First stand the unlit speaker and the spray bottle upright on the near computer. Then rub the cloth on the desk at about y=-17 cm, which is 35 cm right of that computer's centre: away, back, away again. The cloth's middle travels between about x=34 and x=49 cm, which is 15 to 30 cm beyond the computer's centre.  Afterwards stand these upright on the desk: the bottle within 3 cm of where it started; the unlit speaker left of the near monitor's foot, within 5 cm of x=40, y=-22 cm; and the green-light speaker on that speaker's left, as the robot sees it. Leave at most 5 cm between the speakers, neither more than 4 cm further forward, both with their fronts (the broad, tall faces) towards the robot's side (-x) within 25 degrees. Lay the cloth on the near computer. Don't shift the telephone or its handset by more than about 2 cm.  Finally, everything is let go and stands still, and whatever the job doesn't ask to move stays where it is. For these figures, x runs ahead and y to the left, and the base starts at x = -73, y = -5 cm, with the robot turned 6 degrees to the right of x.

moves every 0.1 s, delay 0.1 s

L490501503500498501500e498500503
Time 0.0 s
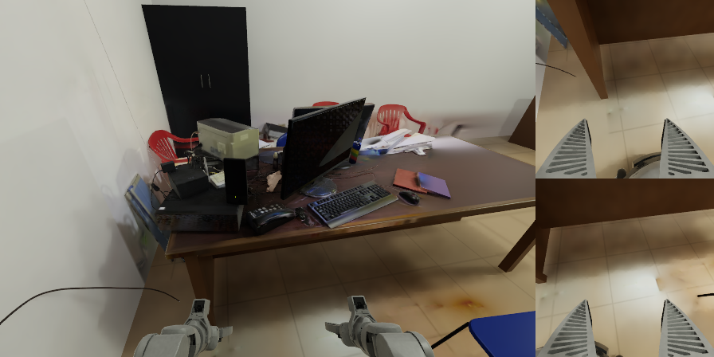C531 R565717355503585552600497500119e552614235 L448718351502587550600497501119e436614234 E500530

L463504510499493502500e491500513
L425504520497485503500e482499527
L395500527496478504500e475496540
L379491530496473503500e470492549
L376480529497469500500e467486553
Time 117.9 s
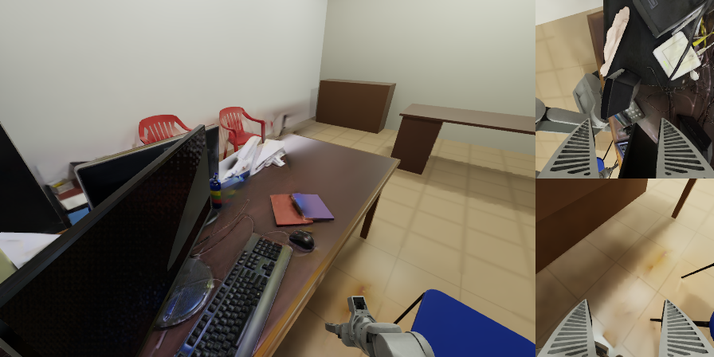C530 R568716351503585552600497499119e554612231 L388585252526597498435519573107e429454255 E500530

hold
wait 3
L497498499502501500500e498499494
L489495498507502501500e494498478
L481491495513504503500e489498456
L478491490518505503500e486501438
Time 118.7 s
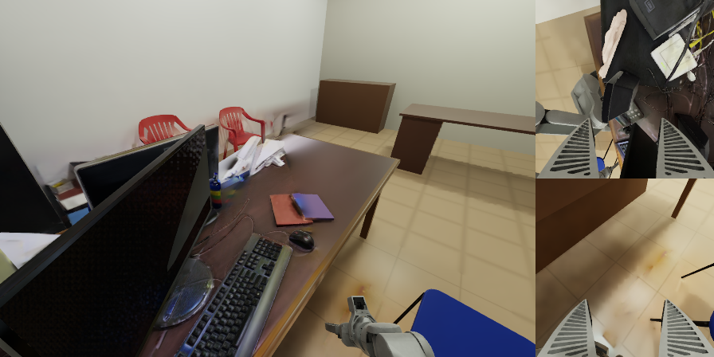C530 R568716351503585552600497499119e554612231 L386584250525597501436516575107e428454252 E500530

L482494484521505502500e483508427
L489501479522505501500e482516422
L498508478520505500500e484523426
L506513480518505498500e486527435
L509514485514504498500e488526450
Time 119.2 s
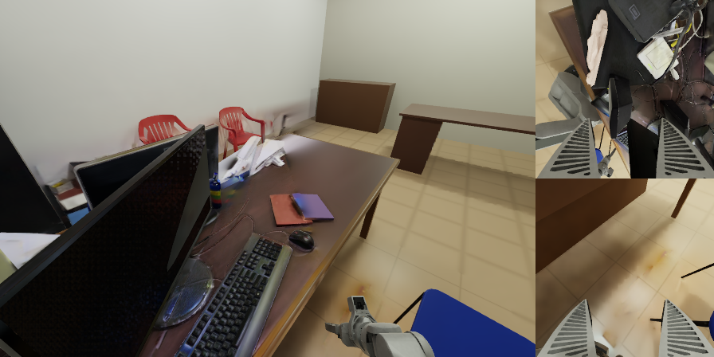C530 R568716351503585552600497499119e554612231 L380584237524593528442490581107e420459218 E500530

L507510492509502498500e493518470
L503503499504501499500e497508487
L500501501
hold
hold
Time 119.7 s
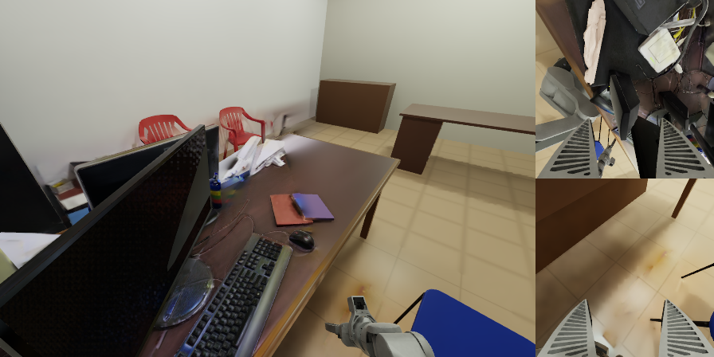C530 R568716351503585552600497499119e554612231 L382587233528588539445481581107e417466204 E500530

hold
L501505502
L503511505500499500500
L503513508
L503512508e497500504
L502510507e496499507
L503511505
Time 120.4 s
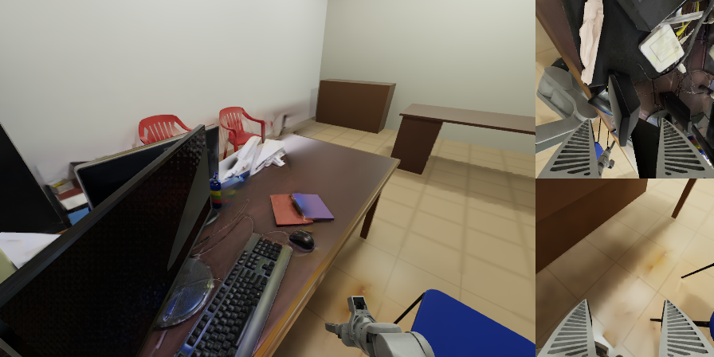C530 R568716351503585552600497499119e554612231 L384592235527588540444481581107e417467204 E500530

L503512505500498500500
L503513507
L503513507e494499508
L503511506e492498512
L505511504
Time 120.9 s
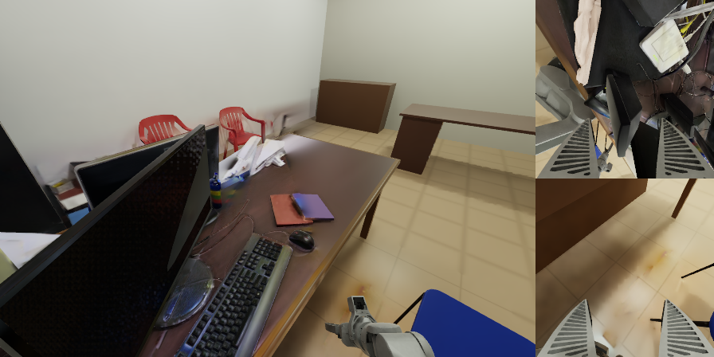C530 R568716351503585552600497499119e554612231 L385598238526588540443480580107e415467205 E500530

L504512505500499500500
L503513506
L503512507e492500511
L503511506500498500500e490499514
L505510503
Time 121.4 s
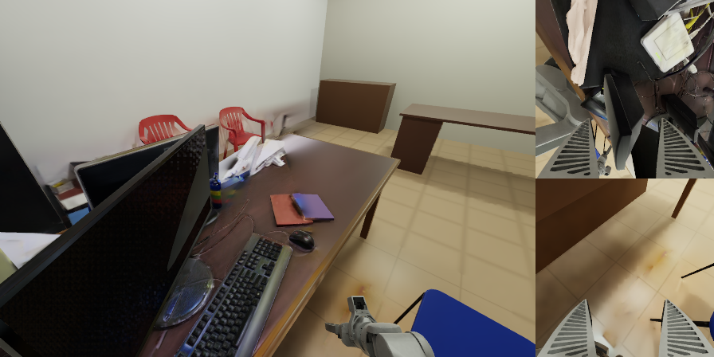C530 R568716351503585552600497499119e554612231 L387604241526588541443480579107e412468207 E500530

L503510503
L502509504
L502508504e493501507
L501507504e493501509
L502506502
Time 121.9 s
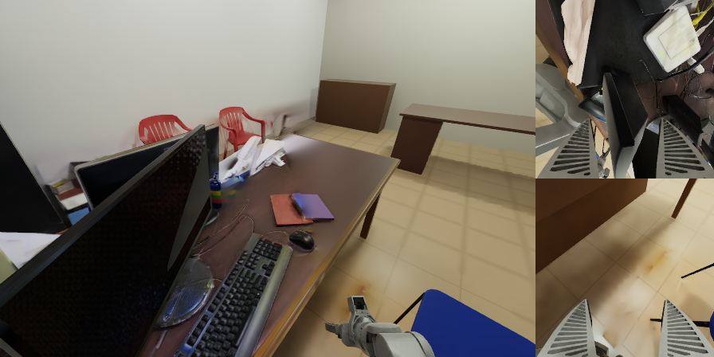C530 R568716351503585552600497499119e554612231 L389608243526588541442480579107e410468210 E500530

L502506502
L501506502
L501505502
L501504503
L500502502501499500494e496500506
